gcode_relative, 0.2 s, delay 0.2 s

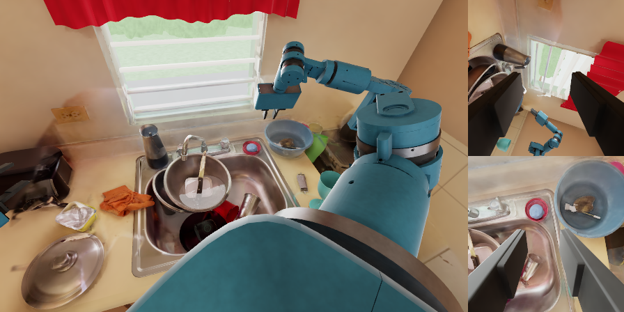R 394 -700 271, 27 -26 -93, -69 -73 0, 30. L 639 23 351, 47 -87 -17, 30 -2 95, 45. Base. Head -50 45. Camera 40 -46 765, 44 -55 -71, -76 -65 3

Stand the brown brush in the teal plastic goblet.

T2 G91 G1 X0.0 Y0.0 Z0.0 A0.0 B0.0 C0.0 S44.8
M100 (base) 2.7 3.7 1.1
